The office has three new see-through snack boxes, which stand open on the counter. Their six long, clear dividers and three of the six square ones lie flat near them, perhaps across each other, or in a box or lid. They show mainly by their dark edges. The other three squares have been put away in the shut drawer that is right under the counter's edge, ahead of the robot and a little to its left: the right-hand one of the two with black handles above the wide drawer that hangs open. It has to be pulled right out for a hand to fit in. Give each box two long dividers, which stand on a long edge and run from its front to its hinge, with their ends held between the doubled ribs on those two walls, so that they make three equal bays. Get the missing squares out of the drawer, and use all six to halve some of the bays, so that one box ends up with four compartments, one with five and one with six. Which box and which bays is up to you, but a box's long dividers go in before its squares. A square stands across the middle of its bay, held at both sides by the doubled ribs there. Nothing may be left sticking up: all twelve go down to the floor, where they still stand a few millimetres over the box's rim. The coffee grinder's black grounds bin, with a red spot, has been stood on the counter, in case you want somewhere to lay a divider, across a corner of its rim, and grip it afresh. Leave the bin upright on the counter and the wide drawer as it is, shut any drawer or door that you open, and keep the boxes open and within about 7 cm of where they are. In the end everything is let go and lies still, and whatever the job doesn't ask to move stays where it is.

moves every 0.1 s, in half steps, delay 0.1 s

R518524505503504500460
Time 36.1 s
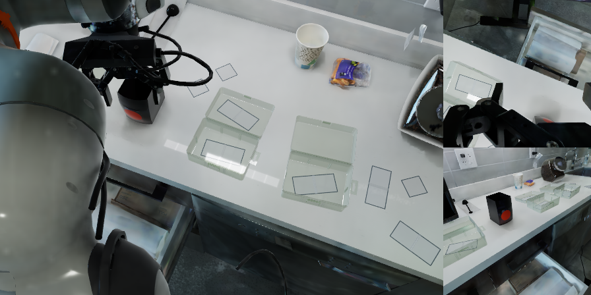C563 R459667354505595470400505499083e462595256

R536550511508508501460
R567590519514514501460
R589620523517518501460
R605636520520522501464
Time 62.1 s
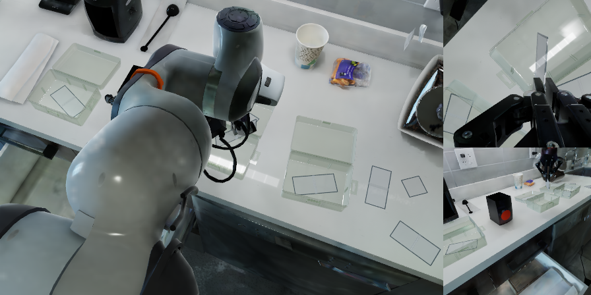C563 R510711365503600499457502590005e469596262

R486536496502506506496
R490530498500506506496
R492528499500506506496
R493528501500506506496
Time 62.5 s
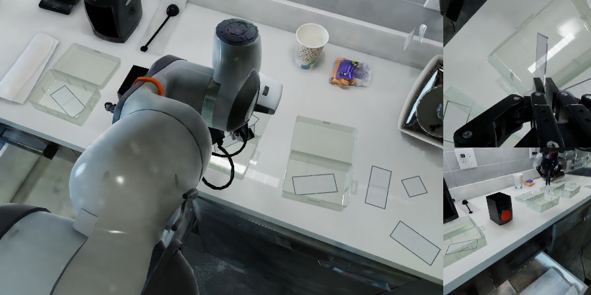C563 R509713364502600500457501590005e469596262

R493526501500506506496
R493524501498504504496
R494520500498504504496
R496518501498504504496
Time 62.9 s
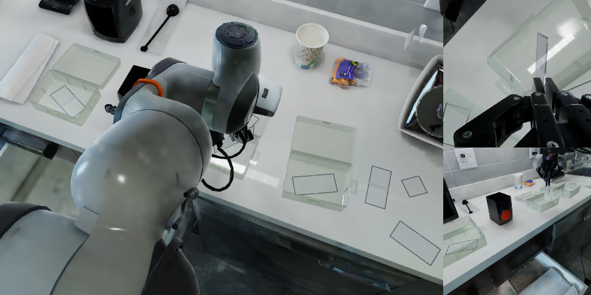C563 R509715364502600500458501591005e469596262

R496516501498504504496
R496516501498504504496
R496516501498504504496
R497512503
R497506503
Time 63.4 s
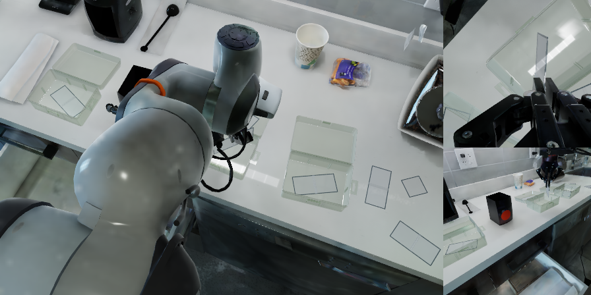C563 R509717364501600499459501591005e469596263

R497500503
R497496503
R498494504
R500494503
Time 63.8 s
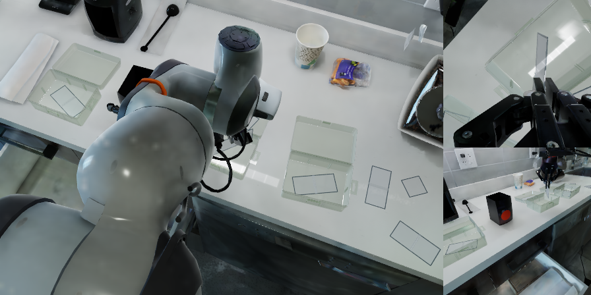C563 R508717364500600499459501591005e470596264

R501494502
R501496502
hold
hold
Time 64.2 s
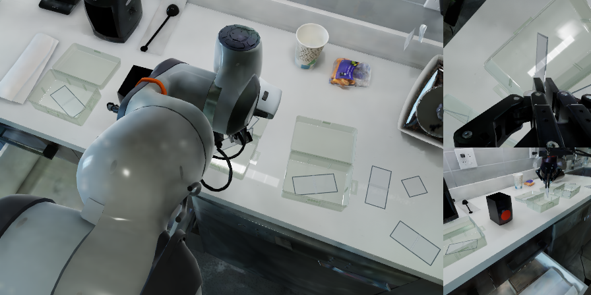C563 R509717365500600499459501591005e470596264

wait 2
R499508498
R499516498501500502496
R499524498503500503496
R502530499
R502534499503500503496
R502536499
R502530499
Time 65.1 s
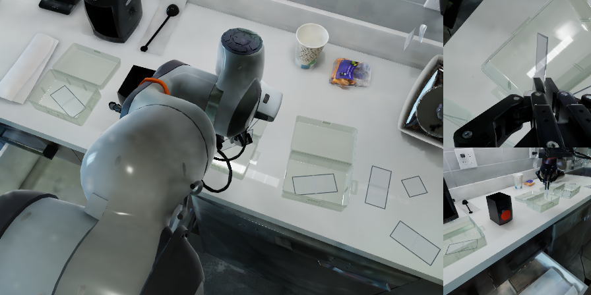C563 R509720365498600500461499592005e470597266

R500524497
R500518497503476500496
R500514497503456500496
R500514497503440500496
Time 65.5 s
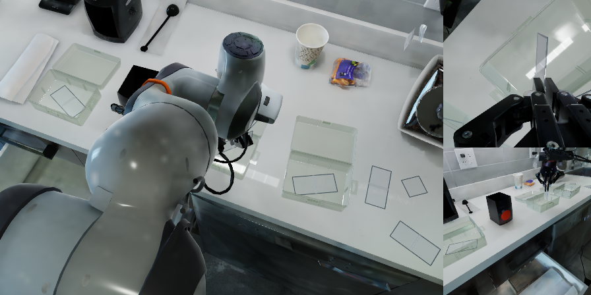C563 R509722365498600500454499589005e470597267

R500512497503432500496
R500512497503430500496
R499512498501432502496
R499512498501440502496
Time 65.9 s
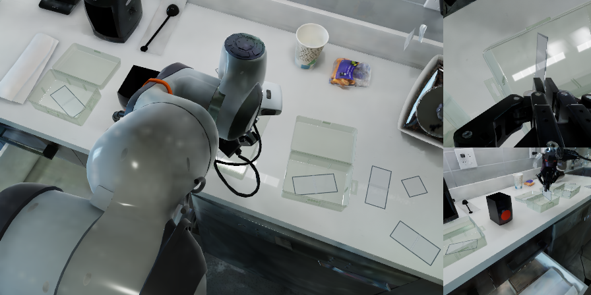C563 R508722365498600500427498569005e471597267

R499512498500448500496
R500510500500452500496
R500510500500454500496
R503508500500468500496
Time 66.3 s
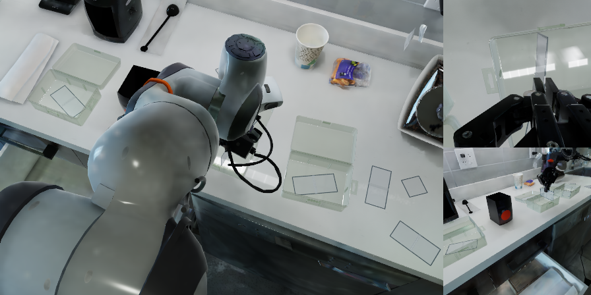C563 R508723365498600500413498549005e471597267

R503508500500480500496
R503506500500490500496
R503506500500494500496
R503506500
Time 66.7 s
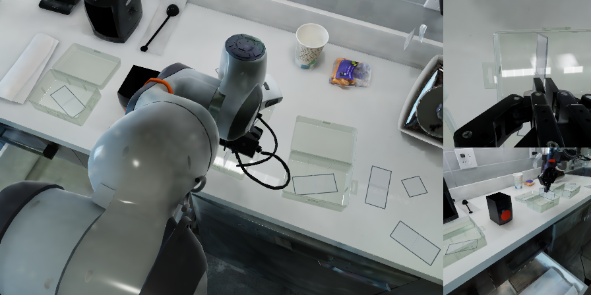C563 R508723365498600500410498543005e471597268

R503506500
R501506502
R501504502
R500504503
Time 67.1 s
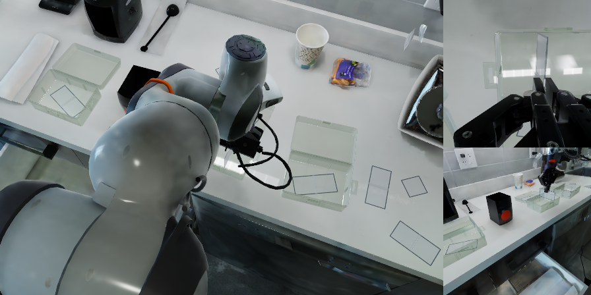C563 R508723364498600500409498541005e471597268

R501502504
hold
hold
hold
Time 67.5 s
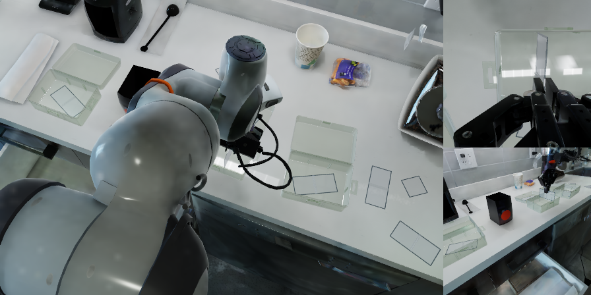C563 R508724365498600500409498541005e471597268

hold
hold
R500502500
hold
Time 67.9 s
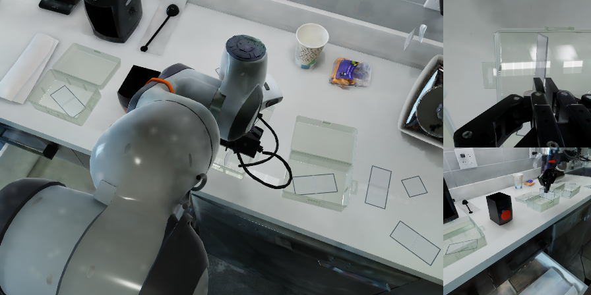C563 R508724365498600500409498541005e471597268

R499504498
R499504498
R497504497
R499504496
R499504496
R499506496
R497508497
R496512495
R496514495
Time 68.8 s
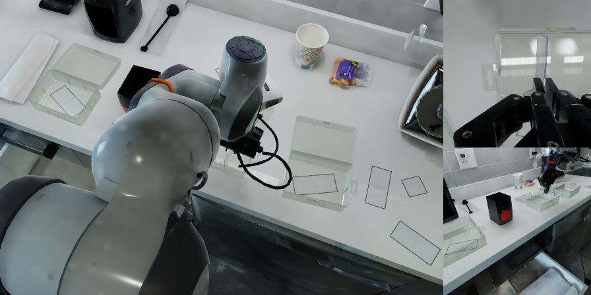C563 R508725365498600500409498541005e471597269

R498516494
R498516494
R498512494
R496508493
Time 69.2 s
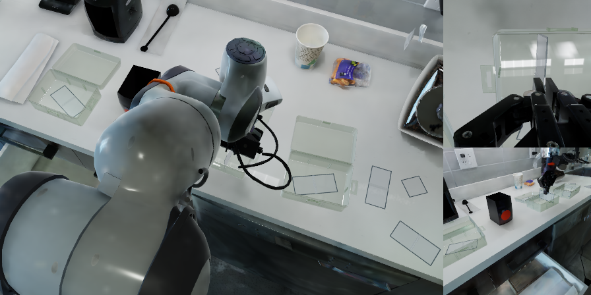C563 R508726365498600500409498541005e471598270

R496504493
R496502493
R496502493
R496502493
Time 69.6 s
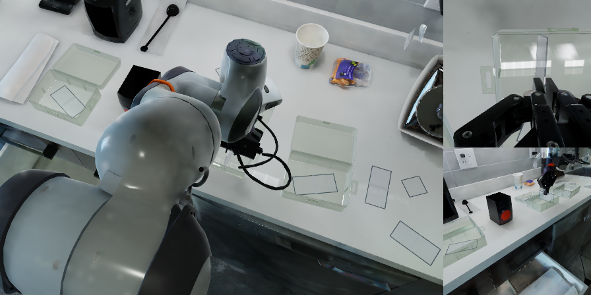C563 R508727365498600500409498541005e471598271

R496502493
R498500494
R499498496
R497496497
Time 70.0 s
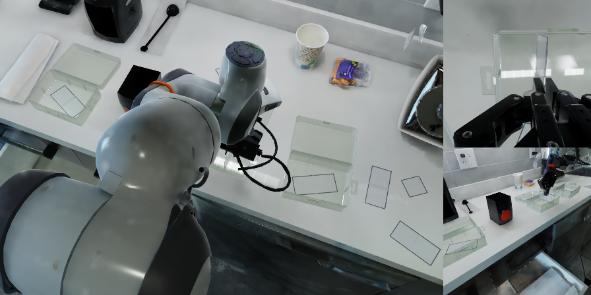C563 R508728365498600500409498541005e471598271

R497496497
R497496497
R497496497
R499496498
R499496498
hold
